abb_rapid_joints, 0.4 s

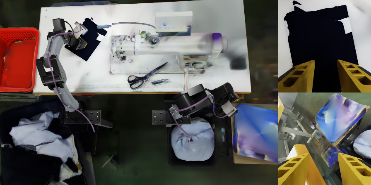R joints -65 96 24 24 25 72, 75 -578 317, -13 -73 -68, -59 60 -53, 56. L joints 10 118 84 -40 22 50, 448 266 361, 32 -33 -89, -69 -72 2, 43. Camera -122 -200 1679, 19 9 -98, 1 -100 -9
T_ROB_R: MoveAbsJ [-65.3,95.8,24.0,23.7,25.0,71.5], vmax, fine, tool0;
T_ROB_R: g_MoveTo 55.9;
T_ROB_L: MoveAbsJ [10.0,118.2,84.1,-39.7,22.2,50.3], vmax, fine, tool0;
T_ROB_L: g_MoveTo 42.6;

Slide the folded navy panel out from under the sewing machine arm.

T_ROB_R: MoveAbsJ [-64.6,93.3,23.1,23.4,28.0,71.7], vmax, fine, tool0;
T_ROB_R: g_MoveTo 56.2;
T_ROB_L: MoveAbsJ [10.0,118.2,84.2,-39.7,22.2,50.3], vmax, fine, tool0;
T_ROB_L: g_MoveTo 42.0;
